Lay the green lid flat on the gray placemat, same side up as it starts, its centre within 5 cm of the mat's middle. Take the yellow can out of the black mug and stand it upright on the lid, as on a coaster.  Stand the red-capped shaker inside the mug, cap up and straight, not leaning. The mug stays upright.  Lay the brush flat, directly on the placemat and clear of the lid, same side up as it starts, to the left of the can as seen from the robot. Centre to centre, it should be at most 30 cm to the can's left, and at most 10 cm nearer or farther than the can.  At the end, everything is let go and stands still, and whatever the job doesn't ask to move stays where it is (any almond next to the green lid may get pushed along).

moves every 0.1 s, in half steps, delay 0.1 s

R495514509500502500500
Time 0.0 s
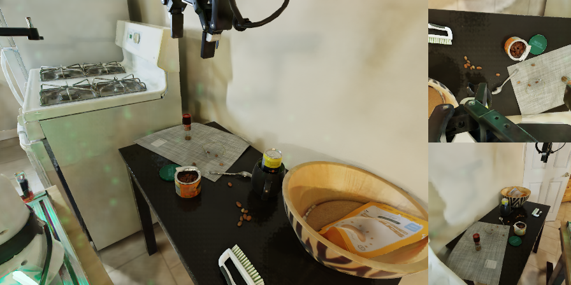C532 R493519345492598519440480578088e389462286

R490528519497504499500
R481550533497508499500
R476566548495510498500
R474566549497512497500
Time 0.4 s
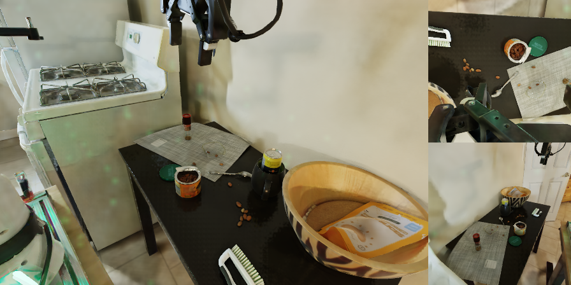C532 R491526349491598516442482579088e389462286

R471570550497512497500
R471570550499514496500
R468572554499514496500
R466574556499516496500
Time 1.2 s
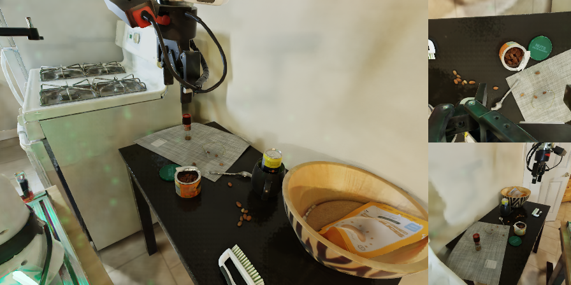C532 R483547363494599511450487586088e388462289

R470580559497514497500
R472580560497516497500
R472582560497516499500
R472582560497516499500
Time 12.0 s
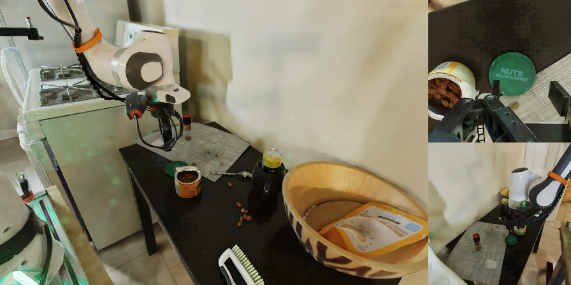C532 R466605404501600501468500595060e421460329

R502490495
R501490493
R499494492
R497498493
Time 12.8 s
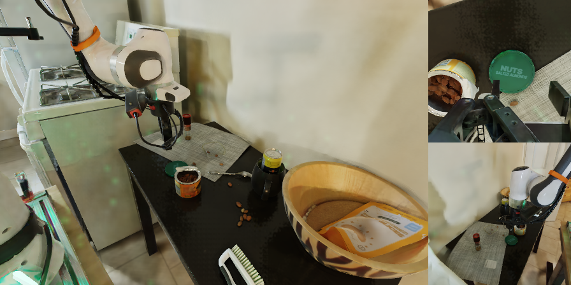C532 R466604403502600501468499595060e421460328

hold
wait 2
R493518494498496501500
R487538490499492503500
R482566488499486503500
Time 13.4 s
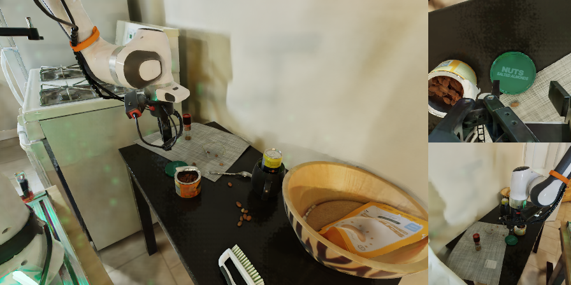C532 R465605402501600500465500594060e422460329

R481588490501484502500
R483588496503486501500
R490590502503490501500
R498582505503494501500
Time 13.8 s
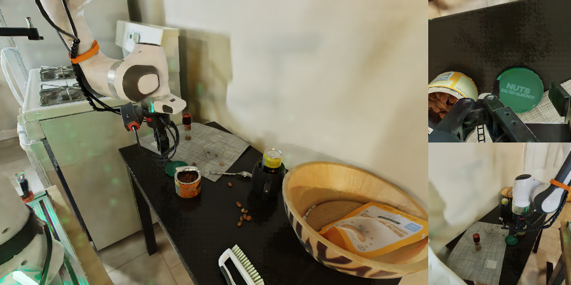C532 R462616399501600499458501591060e426463334

R502574510
R501564514
R501554519
R500546522
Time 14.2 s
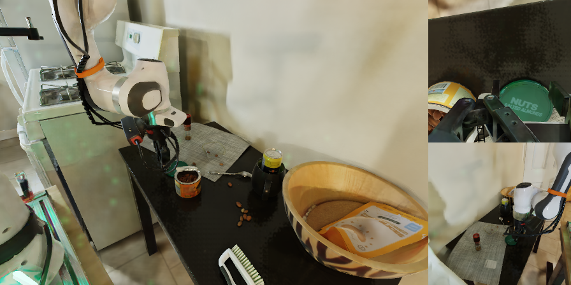C532 R462623397500600499456501590060e431465338

R503540525
R503536525
R505534524
R504536522
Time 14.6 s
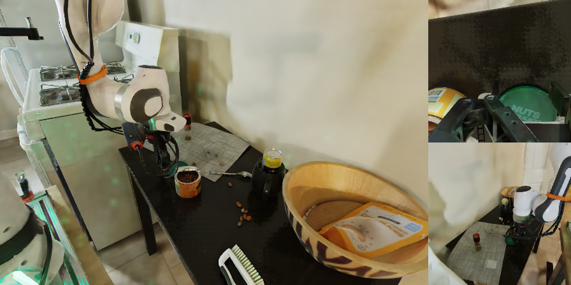C532 R462626397500600499456501590060e433467341

R504536522
R504532522
R504526522
R504520522
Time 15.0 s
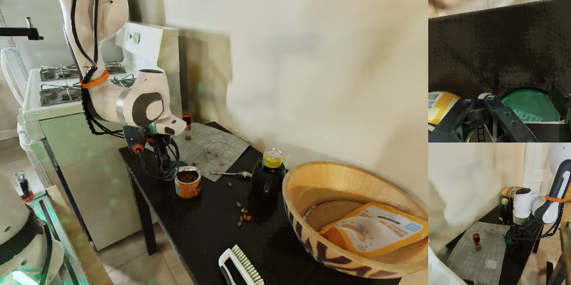C532 R462629398500600499456501590060e435469342

R504518522
R504516522
R502514516
R500512511
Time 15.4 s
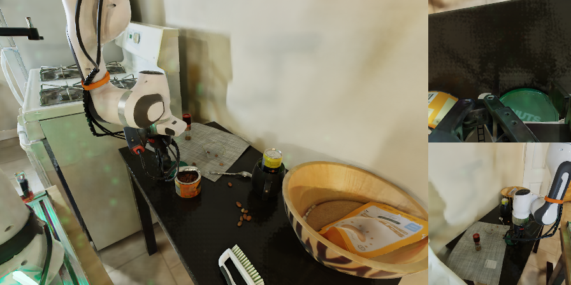C532 R462630399500600500458500591060e435470344

R500506506
hold
hold
R501496497
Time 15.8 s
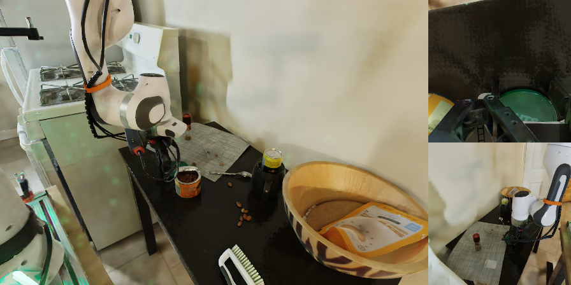C532 R462631401500600500458500591060e436471346

R499496498
R499496498
R499496498
R499496498
R499496498
R499496498
R499496498
R503500503500494500500
R507502506500490500500
R511504513500482500500
R516504517499474503500
R520506522499466503500
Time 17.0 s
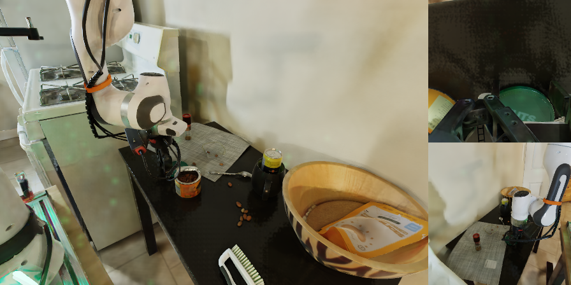C532 R463630402501600501453500588060e437471346

R520508524497460503500
R520510524497458503500
R520512524495458504500
R516512517495468504500
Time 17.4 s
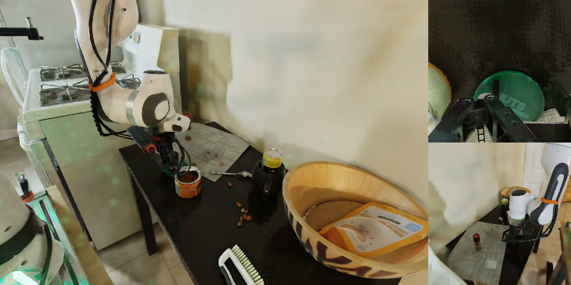C532 R466630406502600502436500577060e438472346

R513512516495472504500
R510512515495472504500
R510512515495472504500
R509512512495478504500
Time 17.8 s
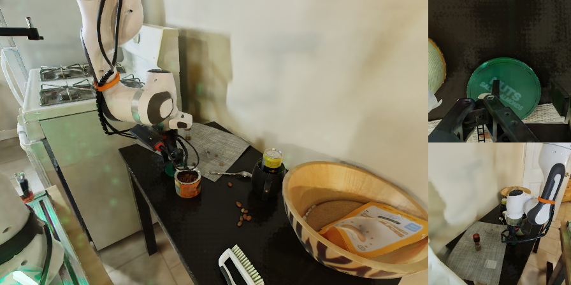C532 R468630409502600502427500569060e440473346

R511512511497478503500
R511510511497478503500
R507510508495482504500
R506510504495488504500
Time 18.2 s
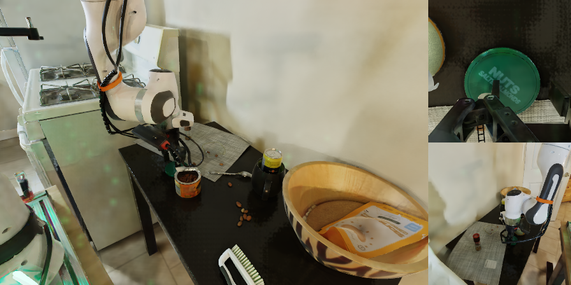C532 R469630410502600502422501563060e441473347

R503510501495492504500
R502510499498494505500
R502510499498494505500
R502510499497494503500
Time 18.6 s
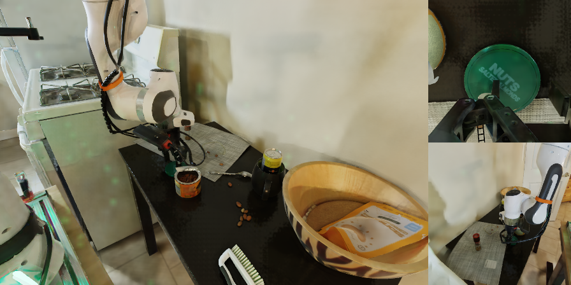C532 R469630410502600501421500562060e441474347

R502510499497496503500
R501508502
R500506500
R498506501
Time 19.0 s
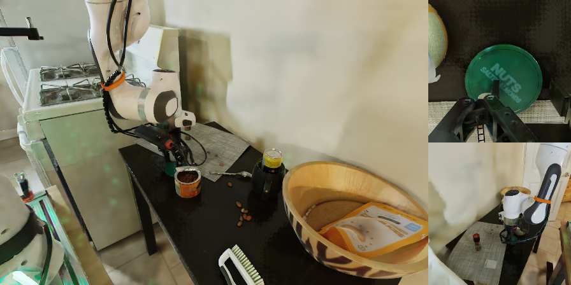C532 R469630410501600500420500560060e442474346

R498506501
R498506501
R498506501
R498506501
R498506501
R498506501
R498506501
R497488499501504502500
R497470497
R490466487501518502500
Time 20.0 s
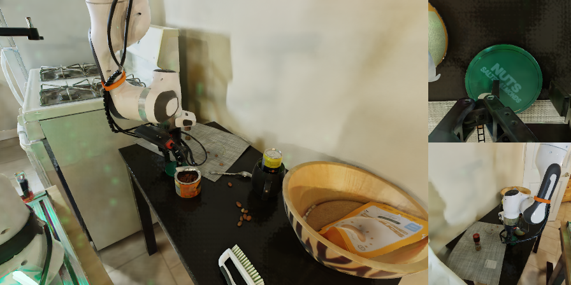C532 R469630410499600500421499561060e442474346

R484462476500528500500
R475466465499540498500
R466468453499548498500
R461472446499552496500
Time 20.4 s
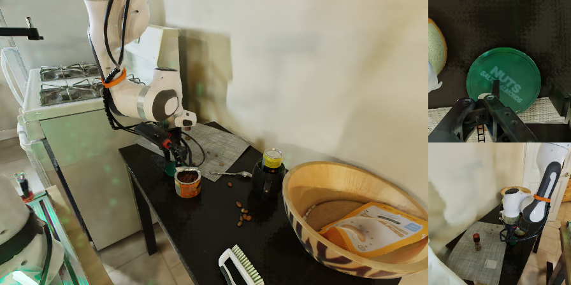C532 R467629407498600499431499573060e441472345

R461472446500554496500
R466476453502548495500
R471480460504544494500
R479488470504532494500
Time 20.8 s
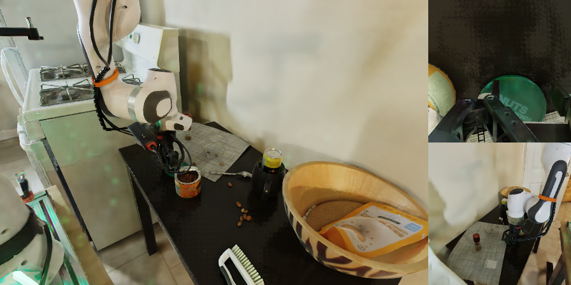C532 R464629402498600498447501585060e438471344

R485496478504524494500
R489500487504516494500
R491504493505512496500
R491506495505510496500
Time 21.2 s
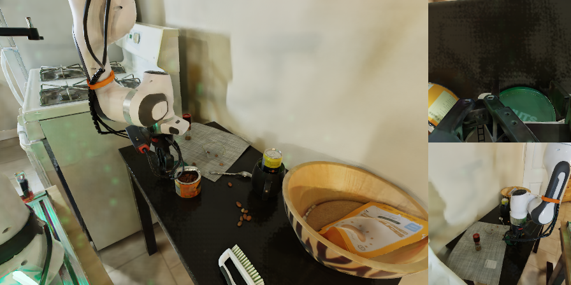C532 R463630400498600498451501587060e438471344

R492510497505508496500
R494512496505508496500
R495512498505506496500
R496504500505506496500
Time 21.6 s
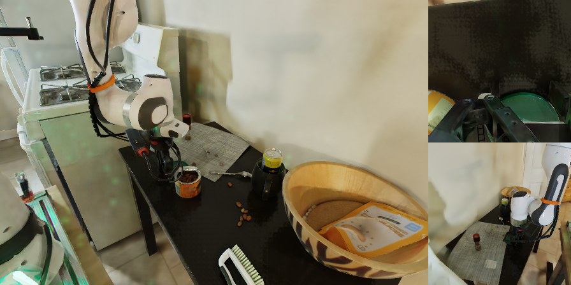C532 R462632399498600498452501588060e438472345

R500500500500500500500
hold
hold
hold
hold
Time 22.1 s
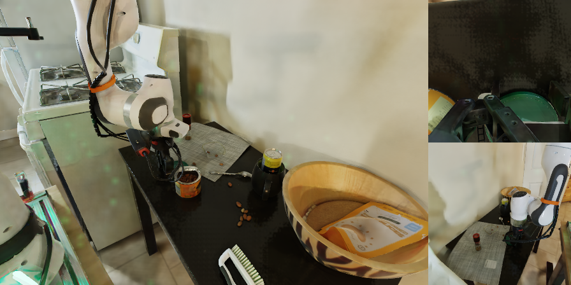C532 R463632400498600498451501587060e439472346

hold
R503502501501498497500
R507504506503494497500
R511504511503488497500
R514504514503482497500
R516504519503474497500
R519504520503468497500
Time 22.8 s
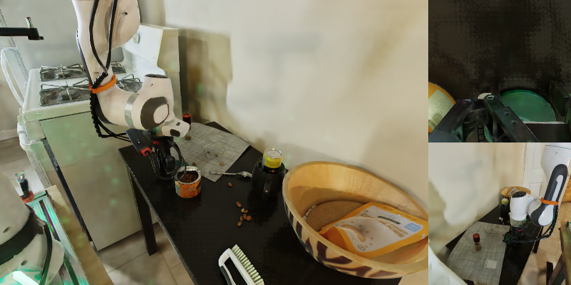C532 R464632401499600499445501583060e439472346

R520504522504464499500
R517504521502464499500
R513504516502474499500
R510504515500476500500
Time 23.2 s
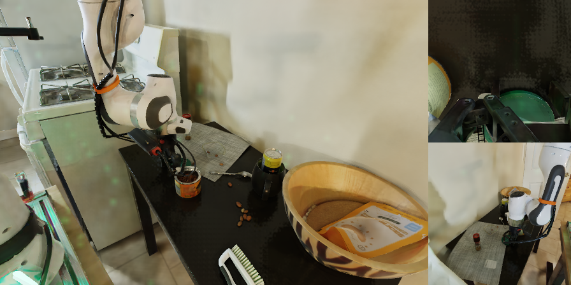C532 R466632404500600500431500573060e441473346

R510502515500474500500
R509502516500474500500
R510502515500474500500
R509502516500474500500
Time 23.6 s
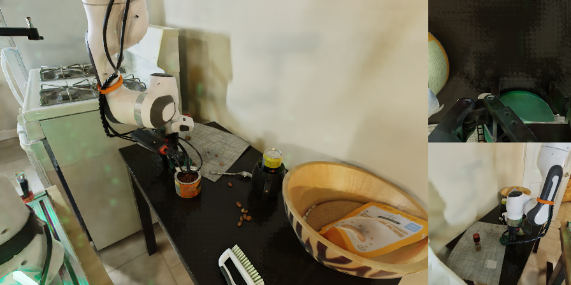C532 R468632407500600500422500562060e443474346

R506502510500482500500
R503502507500490500500
R501502504
hold
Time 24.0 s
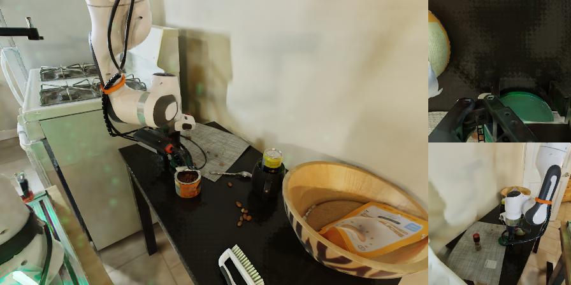C532 R468632408499600500419500558060e443475346

hold
hold
R504502500499498498528
R509502501499498498528
